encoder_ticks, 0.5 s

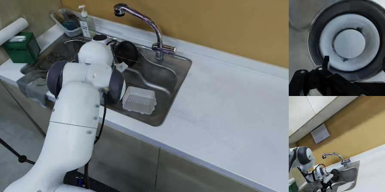R joints 13 61 15 -75 -17 134 -47, 665 306 147, 0 0 -100, -98 20 0, 88. Camera -5 -221 1068, 58 25 -78, 40 -92 0
2201,2743,2218,1196,1860,3578,1519,88

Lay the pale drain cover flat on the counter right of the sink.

2213,2809,2206,1243,1855,3596,1519,88
